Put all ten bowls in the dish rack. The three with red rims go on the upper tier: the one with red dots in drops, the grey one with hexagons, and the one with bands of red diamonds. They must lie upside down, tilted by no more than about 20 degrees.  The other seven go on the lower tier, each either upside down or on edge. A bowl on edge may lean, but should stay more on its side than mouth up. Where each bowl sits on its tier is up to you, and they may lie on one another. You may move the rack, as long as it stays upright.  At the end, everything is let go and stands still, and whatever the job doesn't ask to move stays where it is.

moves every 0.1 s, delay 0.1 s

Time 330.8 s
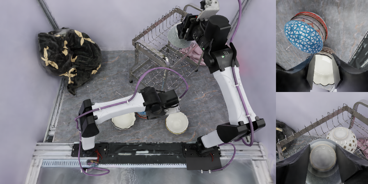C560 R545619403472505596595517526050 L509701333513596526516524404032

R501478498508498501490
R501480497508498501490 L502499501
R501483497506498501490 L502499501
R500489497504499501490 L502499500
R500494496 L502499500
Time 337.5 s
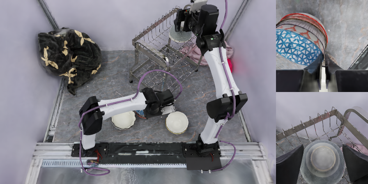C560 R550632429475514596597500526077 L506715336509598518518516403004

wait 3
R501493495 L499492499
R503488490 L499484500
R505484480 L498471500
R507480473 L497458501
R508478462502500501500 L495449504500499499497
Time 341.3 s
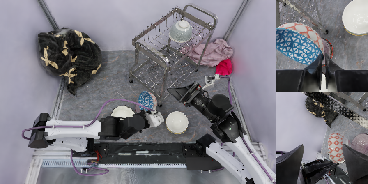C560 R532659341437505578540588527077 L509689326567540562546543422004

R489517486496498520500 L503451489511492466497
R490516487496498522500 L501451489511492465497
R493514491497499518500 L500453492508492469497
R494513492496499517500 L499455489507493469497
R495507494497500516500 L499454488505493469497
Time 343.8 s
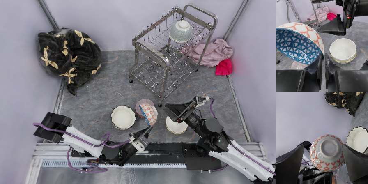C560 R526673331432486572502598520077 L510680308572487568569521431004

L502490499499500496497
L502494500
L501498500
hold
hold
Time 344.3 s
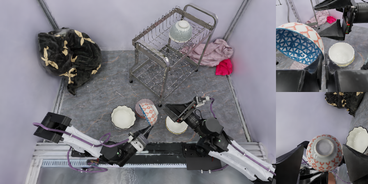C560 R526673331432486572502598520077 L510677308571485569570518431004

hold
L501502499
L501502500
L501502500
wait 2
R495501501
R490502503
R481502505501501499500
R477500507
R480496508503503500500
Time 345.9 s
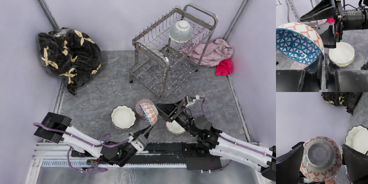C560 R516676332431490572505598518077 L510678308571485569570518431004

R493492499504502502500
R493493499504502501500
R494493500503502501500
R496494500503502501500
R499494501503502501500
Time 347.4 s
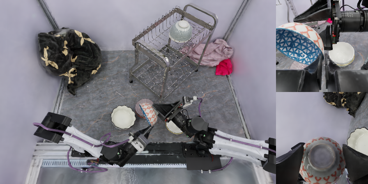C560 R513675332433487573505597522077 L510678308571485569570518431004

R500498500500500501460
R500498500500500501460
R499501499500500499460
R499501499500500499460
R499501499500500499460
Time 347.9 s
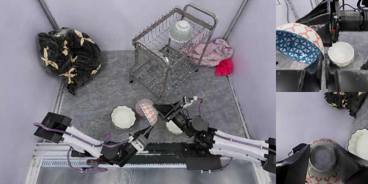C560 R513674332434486574504597522051 L510678308571485569570518431004

hold
hold
hold
hold
L500499500500500500529
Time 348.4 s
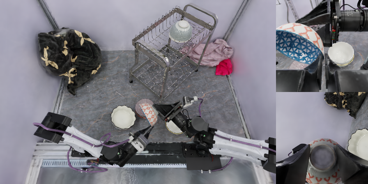C560 R513674332434486574504597522051 L510678308571485569570518431004

L500499500500500500529
L500499500500500500525
R502492500500499504490
R503486500501500507490 L498500501
R503486500500500507490 L498500501
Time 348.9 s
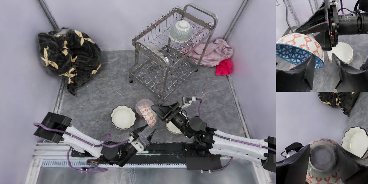C560 R512678332432491573510597521051 L511678307572485568569518430031

R503488502500501506490 L498500501
R503489502500501506490 L498501502
R502490502500501505490 L498501502
R502492501500500504490 L493502496
R501495501 L487503490
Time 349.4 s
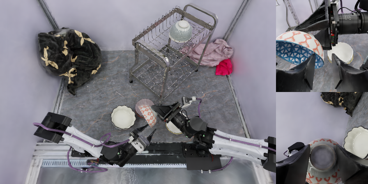C560 R512676332432489573507597521051 L511677308572485568569518430031

R505497505 L479506483
R509497508 L472510479
R516498513502500498490 L478521490501498507500
R520501516502499495490 L489528501502497512500
R525507517504498490490 L501531513502497516500
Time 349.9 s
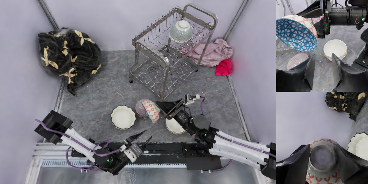C560 R517672336436484575503597523051 L506677299574484565567517428031

R527512517505497486490 L509534518502499519500
R528514513507496483490 L514534520500501520500
R526516509508494481490 L518532517498504520500
R525517504508493479490 L520531515495507522500
R526516502509493479490 L519532515493508524500
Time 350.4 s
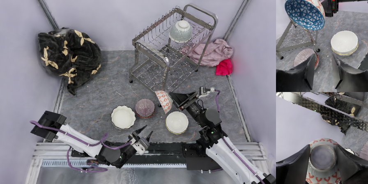C560 R534672347442482579515594532051 L508684308573496569567528431031

R528514501509494478490 L515533516491508526500
R528512501509494478490 L512534515489508527500
R517509498507493482490 L506532509490507522500
R514506505508494482490 L502531507489506522500
R515504512510495481490 L501531507489505522500
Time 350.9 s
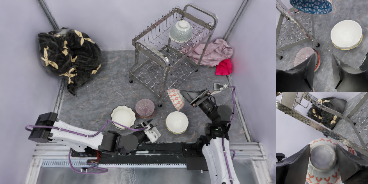C560 R549676352441488580536585540051 L514688315575521563554536424031

R519503517510498482490 L500526509489504521500
R521503528511501482490 L499524511489503521500
R515502532512500482490 L497525510488503521500
R511501535513499482490 L496525509488503521500
R511502541513501483490 L495524509488502521500
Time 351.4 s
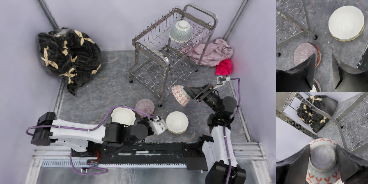C560 R555678361438492578548575546051 L515691320571541557544537418031

R510503543514502484490 L493524508488502520500
R509503545515503484490 L492522508487502520500
R507502547516503484490 L491521508487502520500
R506503548516503484490 L490520508487502520500
R506504549516504485490 L490520507487502520500
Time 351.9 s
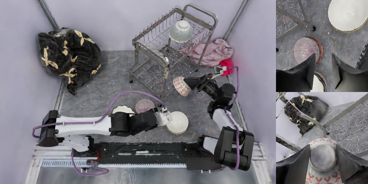C560 R559682379437493577559560554051 L515694325562562548535533412031

R504503536513504488490 L489519504490502516500
R504505536513504489490 L488519504490502517500
R503506538513504489490 L487518504490503517500
R504508548514504488490 L489516508489503519500
R503508538511504490490 L490515506491502515500
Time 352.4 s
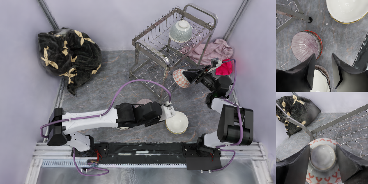C560 R561684391436489576565546560051 L514696328553575540529528409031

R503508537511505490490 L488516505491502516500
R502508537513505490490 L485516504490503516500
R502510546514504489490 L486515507489502518500
R502511537510504491490 L488514506491502515500
R503513536510505491490 L487515503491502514500
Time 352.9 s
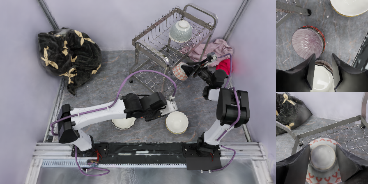C560 R562689406436486576569532564051 L513697332543585532525523406031

R502512535512505490490 L485515501491502514500
R501513540513505490490 L486513502491502514500
R501514533509505492490 L488511503493501512500
R501513528507505492490 L488512501494501510500
R500509524507504493490 L488512499494501509500
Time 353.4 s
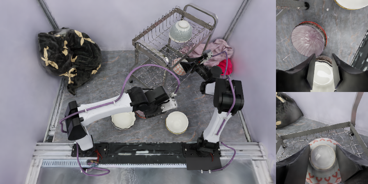C560 R563694417436483575573519566051 L511698334534590525521519404031

R500508524507504493490 L490510500495501508500
R499511522505504494490 L492510501495501508500
R499512518503504495490 L492510500496500507500
R498508514503504496490 L492510499496500507500
R498507513502504496490 L492510499497500506500
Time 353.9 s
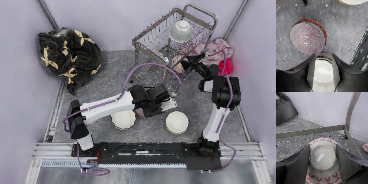C560 R564697424436481574574510567051 L510699334531593522519517403031

R498507513502504496490 L493509499497500505500
R498508515502504496490 L494508500498500504500
R499510516501504496490 L495506500498500503500
R499511514500504496490 L497503499
R498509511499504497490 L498503499
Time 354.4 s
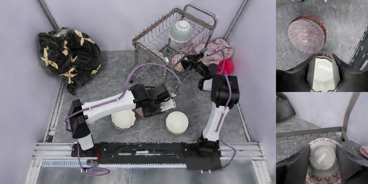C560 R564697426436481574575506566051 L509700334527594520518515403031

R498508509499503498490
R498508508498503498490
R498508507498503498490
R498509507498503499490
R498509507497503499490
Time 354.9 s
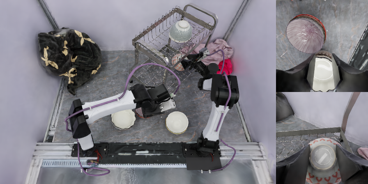C560 R564697427436480574575504566051 L508701334527595519518515403031

R498508506497503499490
R499507504497502499490
R501504503
R501502501
hold
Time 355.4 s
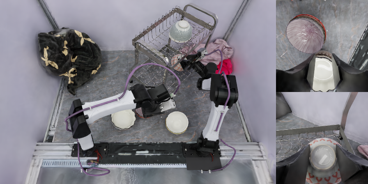C560 R563700429437483576577505564051 L508701334527595519518515403031

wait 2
R500498499
R500498499
R500498499
R500498499
R500498499
hold
R499502505500500498490 L500503501500499502500
R499506510500500496490 L499507501500499505500
R497509513497500493490 L498516502499498510500
R495515513494500491490 L496523503498498515500
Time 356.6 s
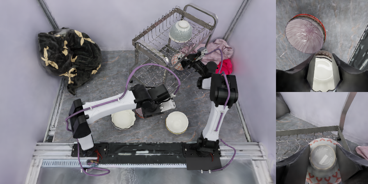C560 R563699431438483576577502564051 L508702334525595518518514403031

R493519508489500491490 L494526504497497518500
R491518505487499491490 L492525504498497519500
R492515503487500491490 L493521504499497514500
R494508502489500491490 L494518504501497509500
R495499500493500493490 L495511504501497504500
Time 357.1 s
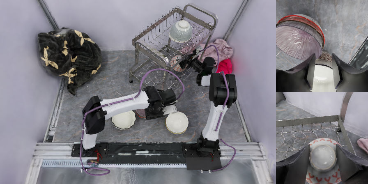C560 R561707434436500577577503564051 L508715335506599513515512402031

R496497499494500493490 L496510504502497502500
R496497499495500494490 L497512504502497502500
R496497500495500494490 L497512505502498501500
R496497500495500495490 L498507505502498501500
R496497499495500495490 L498505505502498501500
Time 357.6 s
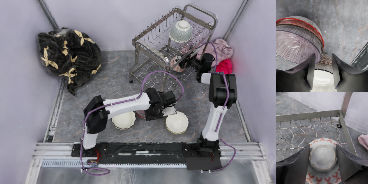C560 R561709435436509577577502564051 L507719335506599513516512402031

R496498498494500494490 L498501505502498501500
R496499498494500494490 L498501504502498502500
R496499498493500494490 L497501503502498502500
R496499498494499494490 L496501503502498502500
R496500497494499495490 L496501503501498502500
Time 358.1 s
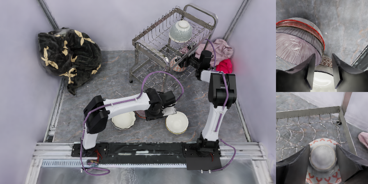C560 R560710437437516576577502563051 L507719335506599514516513402031

R496499496494499495490 L497501502
R496498496495499496490 L497501501
R496497495497499497490 L498501500
R497497494498499498490
R497497494
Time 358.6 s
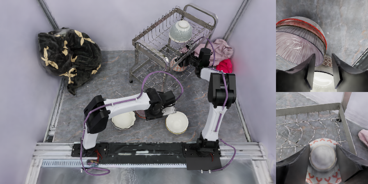C560 R560711438438522575578502563051 L507719336505599515517514403031

R497497494
R497497494
R497497495
R497498496
R498498498
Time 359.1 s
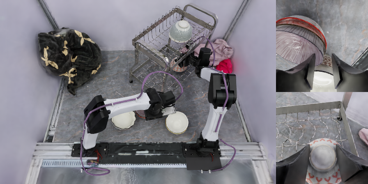C560 R559711437438524575578502563051 L506719336504599515517514403031

R499498499
R499498499
R499498499
R499498499
R499498499
R499498499
R499498500
R499498500
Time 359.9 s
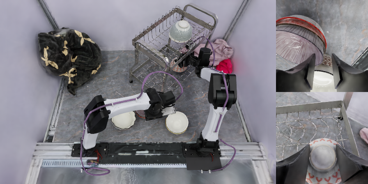C560 R559711436438525575577502563051 L506719336504599515517514403031

R499498500
R499498500
R499498501501500500528 L501499500500500500468
R499498501500500500528 L501499500500500500468
R499498500500500500526 L501499500500500500480
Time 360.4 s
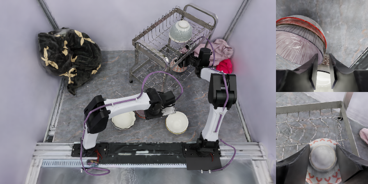C560 R559710436438524575577501563063 L506719336504599515517514403012

R500504499
R501510499496500500500
R501513499496500500500
R501513499496500500500
R501512499496501500500
R501512499496501500500
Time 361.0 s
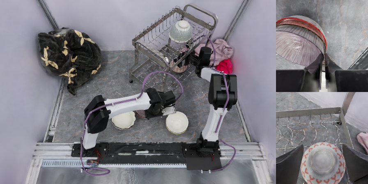C560 R559707436438522575577499564078 L507719336504599515517514403004

R501511500496501500500
R501510500
R501508501
R501506502
R501505502
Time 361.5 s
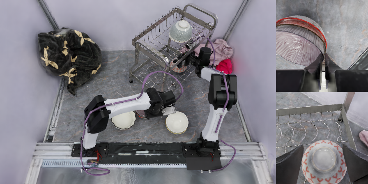C560 R559709436438524575577501564078 L507719336504599515517514403004

R501503502
R501499502
R501497502
R501497502
R501497502
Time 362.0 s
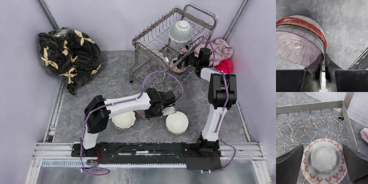C560 R559711436438525575577502563078 L507719336504599515517514403004

R500497501
R500497501
R500497501
R500497501
R500497501
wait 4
R500497500502500502500 L499492500
R501496499504499503500 L499485500
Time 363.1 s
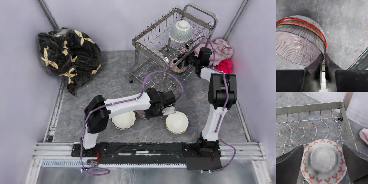C560 R559710436438524575577501563078 L507719336504599515517514403004

R502494498505499504500 L498473501
R503495495505499504500 L498465501
R504499491504499505500 L495460501
R506503488504499505500 L492457501
R508502487504499505500 L488456503502499498497
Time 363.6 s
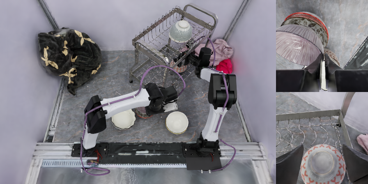C560 R558707437437517576577501563078 L508706337507599515518514403004

R509498488504499504500 L486456505504499495497
R510496489504499504500 L484461507505498494497
R511495487504499504500 L485453510509498487497
R512495485505499504500 L489444513514497480497
R513494482505499504500 L492444511517498476497
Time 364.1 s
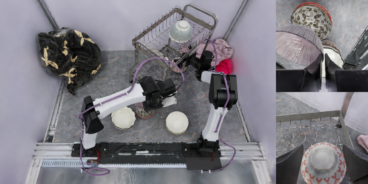C560 R560707435437511577577501563078 L505696338511598518521515403004

R515491481506499503500 L495450509520498475497
R514488477506499504500 L501464505521499476497
R513484473506499505500 L509474502522499477497
R508476464504499508500 L516479499523500476497
R504468457503499510500 L521479498524500474497
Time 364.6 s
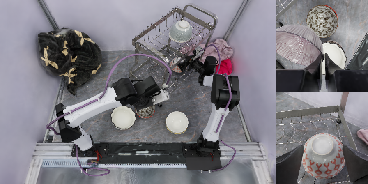C560 R564709429437507577578504563078 L500682336533588533526526407004

R502468463503499509500 L520479503520499477497
R497467462500499510500 L519478507519498477497
R494472460496499511500 L519477508519497477497
R490478452491499513500 L517480505519497477497
R492483462493499510500 L515480504516498481497
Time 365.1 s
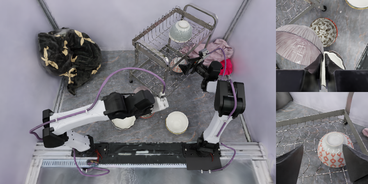C560 R564699417437500578577514562078 L503682332548575545528536411004

R491484463492499511500 L515476505516497479497
R488489461489499512500 L515476506517497477497
R485493453485499514500 L513479502518497477497
R487494463488499511500 L512478503515497480497
R486493464488499511500 L514474504515497478497
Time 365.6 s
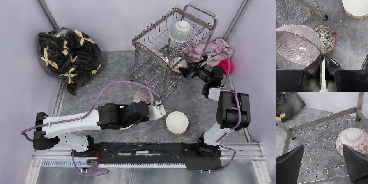C560 R560691404437498577574529561078 L504683328558563552531542415004

R484498462486499512500 L514474504516496476497
R482502454483499514500 L511477501517497476497
R481497451483500516500 L510476497517496475497
R482495453483501516500 L511472497517495473497
R483499455482501516500 L511471497517494472497
